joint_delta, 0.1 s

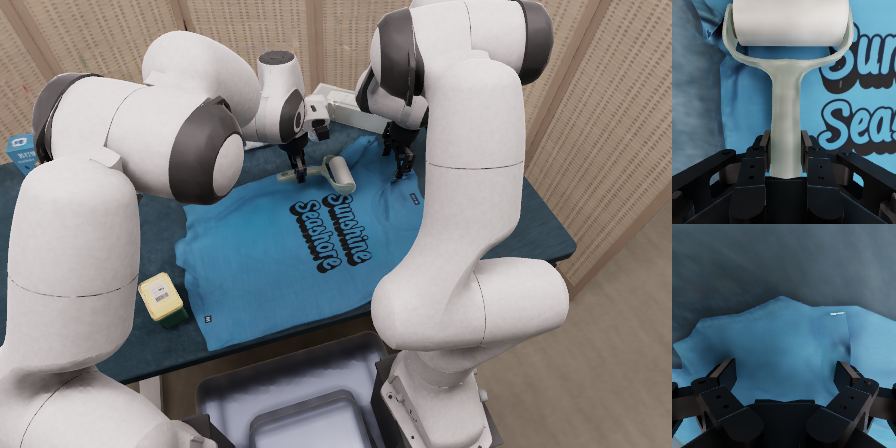R joints -10 34 -7 -116 23 144 10, 561 -391 11, -1 18 -98, -100 0 1, 85. L joints -42 36 8 -101 -11 140 18, 552 -132 70, 1 -6 -100, -100 -1 -1, 24. Camera -198 -10 861, 57 -17 -80, -29 -96 0

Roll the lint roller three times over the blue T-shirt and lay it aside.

R498515504505504512495500 L483550495597504444463477
